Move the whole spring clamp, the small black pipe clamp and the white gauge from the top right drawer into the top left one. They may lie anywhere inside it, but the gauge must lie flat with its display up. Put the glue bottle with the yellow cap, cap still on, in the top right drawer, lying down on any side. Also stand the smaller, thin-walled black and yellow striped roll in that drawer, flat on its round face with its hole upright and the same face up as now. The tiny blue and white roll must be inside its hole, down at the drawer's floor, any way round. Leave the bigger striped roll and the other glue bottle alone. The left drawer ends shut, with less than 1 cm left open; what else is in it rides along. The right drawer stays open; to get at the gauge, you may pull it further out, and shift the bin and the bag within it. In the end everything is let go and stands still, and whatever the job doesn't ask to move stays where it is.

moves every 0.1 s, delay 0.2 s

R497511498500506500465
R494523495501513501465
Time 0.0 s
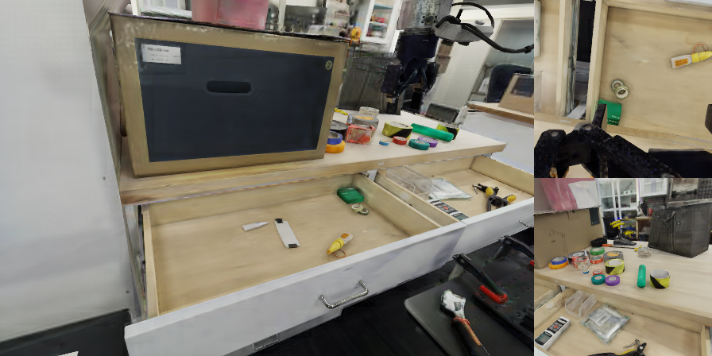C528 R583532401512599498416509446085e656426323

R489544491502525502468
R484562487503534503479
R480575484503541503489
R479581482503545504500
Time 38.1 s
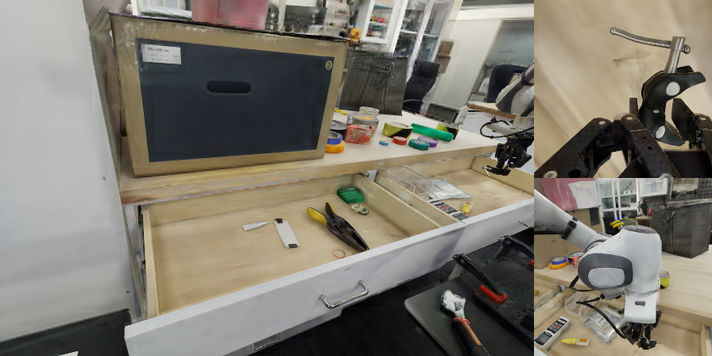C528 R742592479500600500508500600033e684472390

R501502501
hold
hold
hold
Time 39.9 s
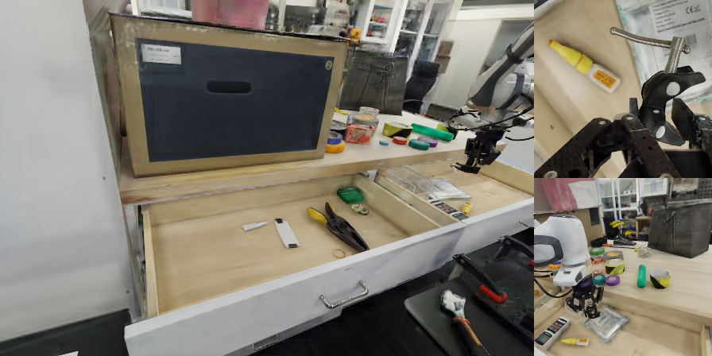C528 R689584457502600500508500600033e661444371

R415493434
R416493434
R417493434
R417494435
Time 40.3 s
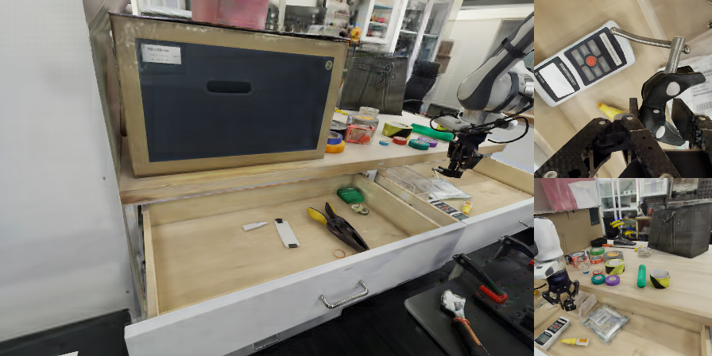C528 R664584443502600500508500600033e655437361

R417494436
R418494437
R419495437
R420495438
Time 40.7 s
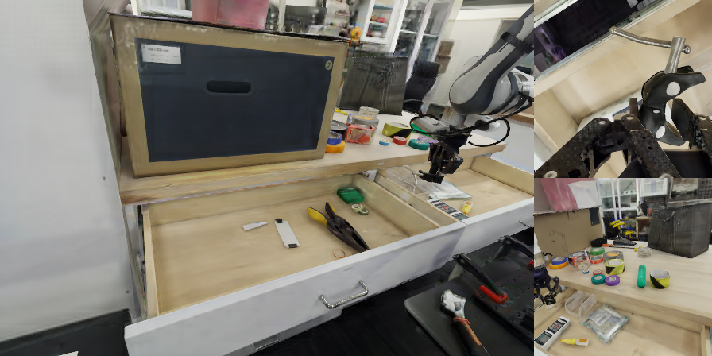C528 R638584430502600500508500600033e651434352

R423503440
R427511442
R442528450
R455544458
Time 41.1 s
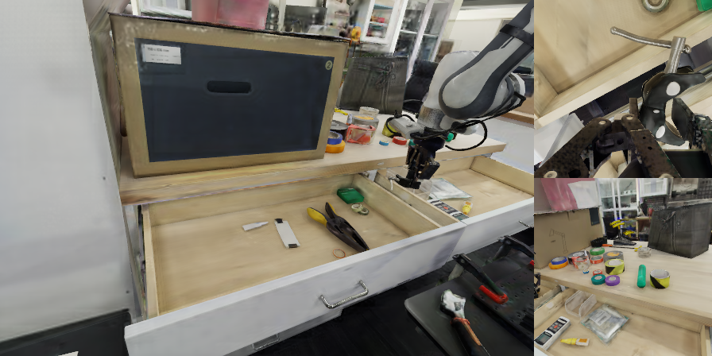C528 R613584415501600500508499600033e647433347

R474559470
R486568479
R495562487
R498554493
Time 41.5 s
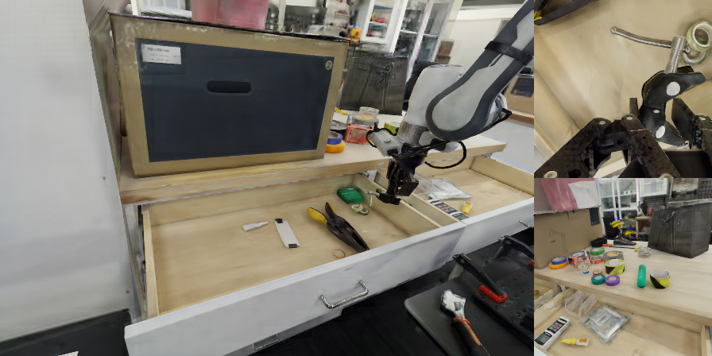C528 R598593405500600501507499600033e637436350

R500540496
R500528497
R501518497
R501511496
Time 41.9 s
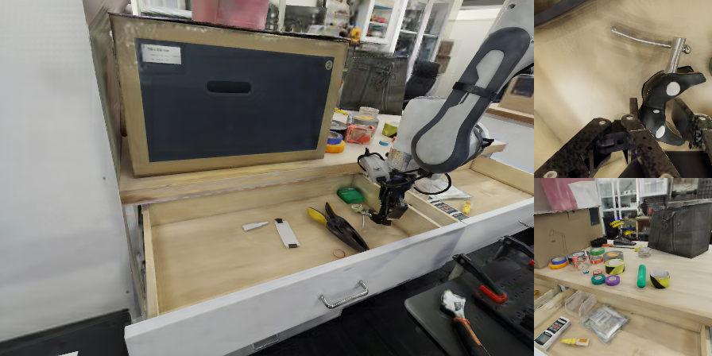C528 R597609403502600501508499600033e627446359

R502507495
R502506494
R502504493
R503502493
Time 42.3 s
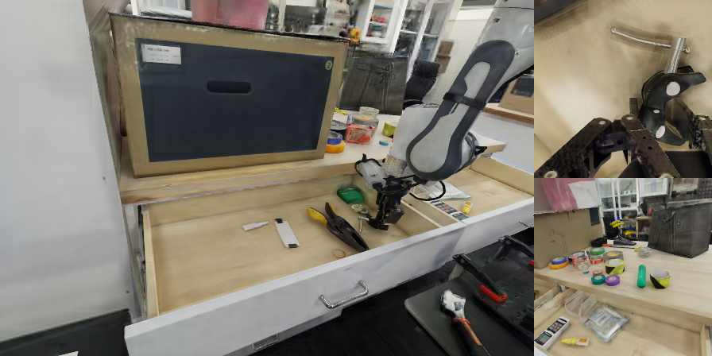C528 R596613404502600501509499600033e625449362

R503501493
R503500493
R503500493
R503500493
R503500493
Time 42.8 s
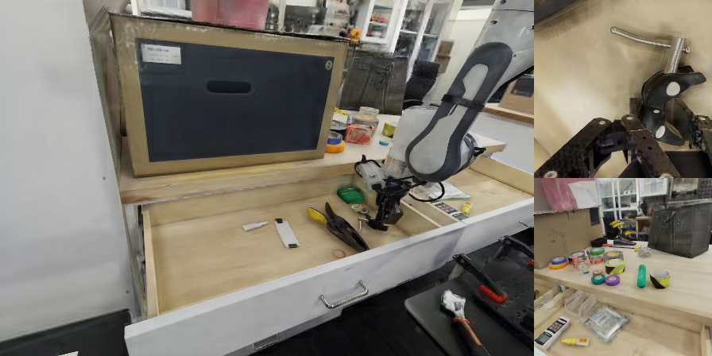C528 R596614404502600501509499600033e625450362

R504500494
R504500494
R504500494
R504500494499499500526
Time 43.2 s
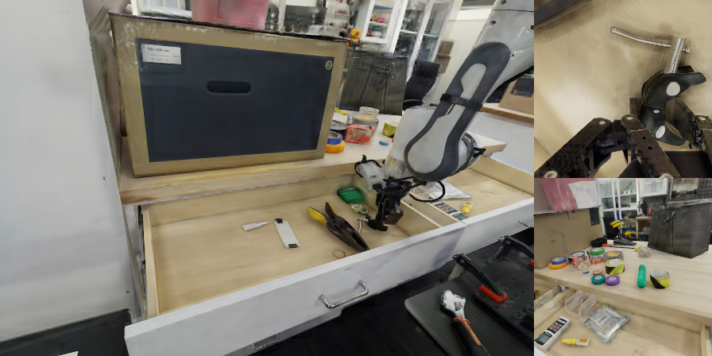C528 R596614404500600501508499600033e625450363

R504500494499500500526
R504487494499500500526
R504473495499500500517
R505447498500500500508
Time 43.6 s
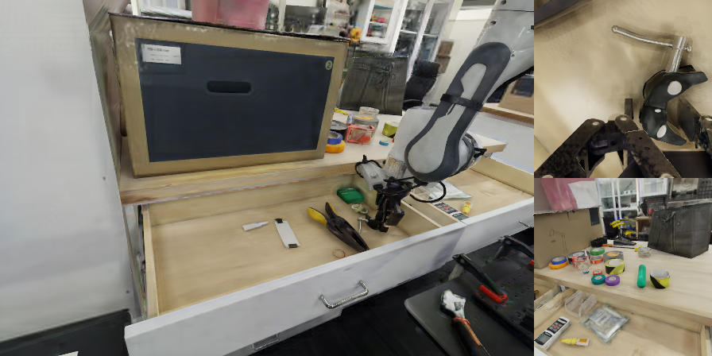C528 R596614403500600500508500600046e625449362

R508424499
R520416502499493499500
R530417502499486499500
R540435502499473499500
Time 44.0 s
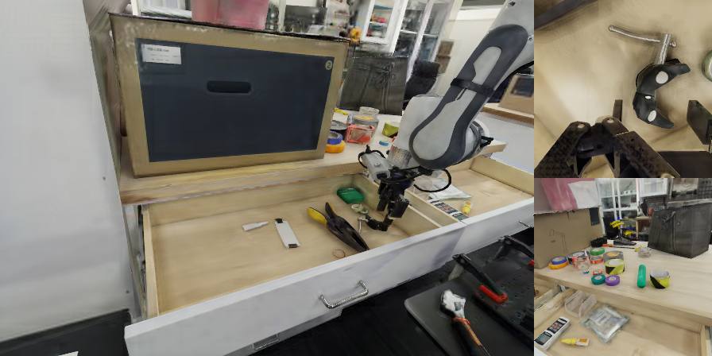C528 R597604405499600501508499600059e631443357

R545453502499463498500
R551471504499456498527
R553482508499453497527
R556489511499452497524
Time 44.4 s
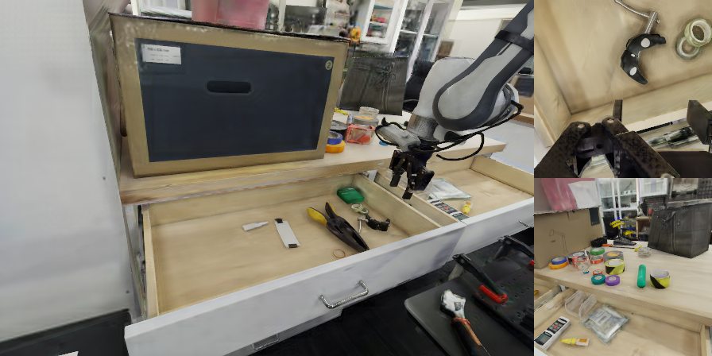C528 R605586409498600501482499598060e644433346

R558492513499451497514
R559494514499451497505
R558495514499451498500
R557497514499450498500
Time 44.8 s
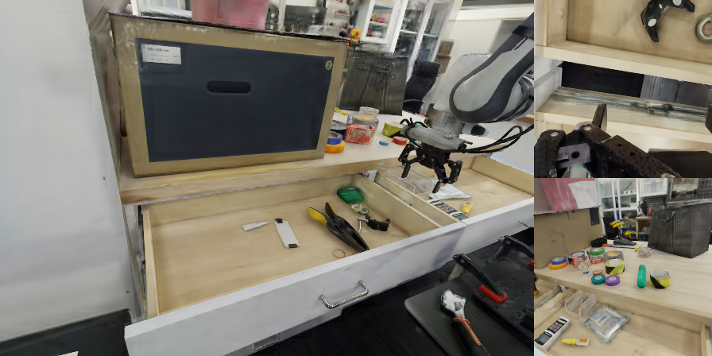C528 R620584413498600501439498579086e651431345

R555500514499450498500
R552505514499451498500
R549510515499451499500
R547517516499452499500
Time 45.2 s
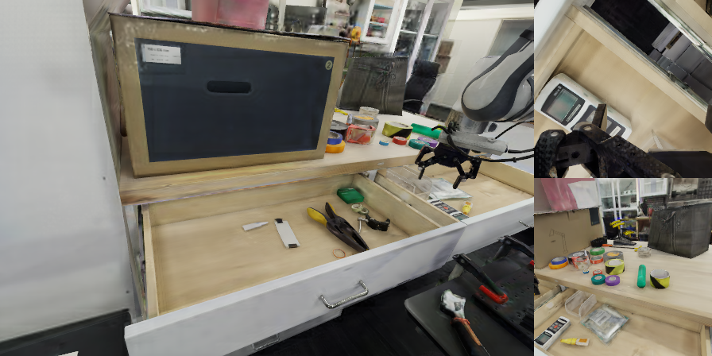C528 R637584419499600501408499539086e655431347

R545523519499452499500
R538526520500457499500
R531527520500462499500
R521524517500471499500
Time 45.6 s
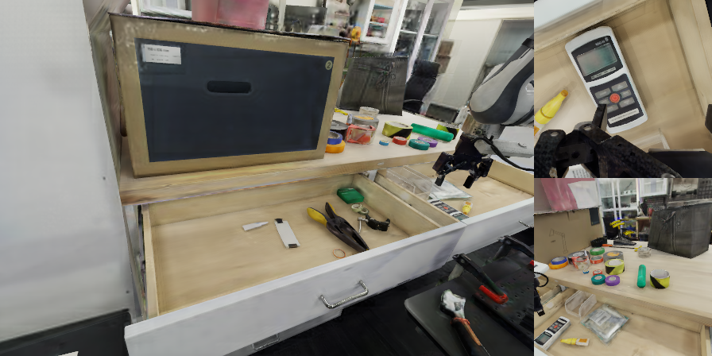C528 R652588422499600500400499491086e658433351

R514519515499478499500
R506512512500487500500
R502506510500493500500
R500502508500497500500
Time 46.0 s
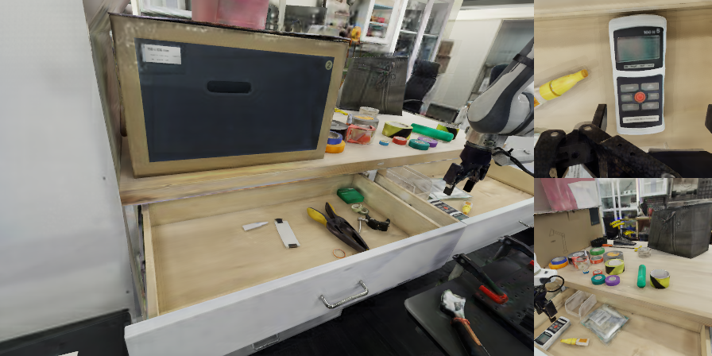C528 R659594424500600500407500462086e659436359

R499500507
R499500507
R500500506
R500500505
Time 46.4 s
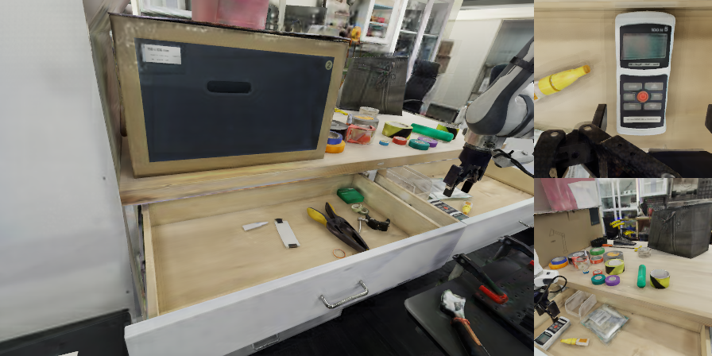C528 R660595425500600500409500458086e659437361

R500501503
hold
hold
hold
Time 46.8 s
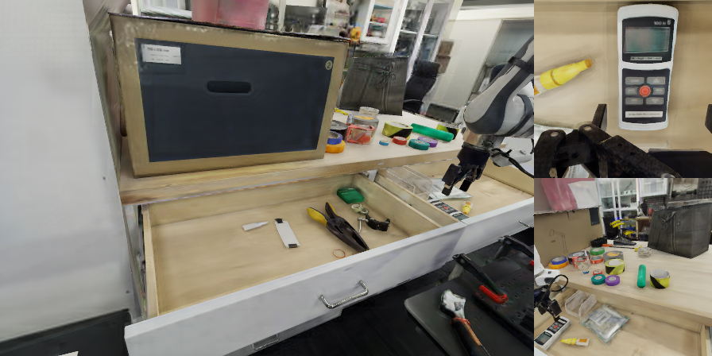C528 R659595427500600500409500458086e659437361

hold
R500499498
hold
hold
hold
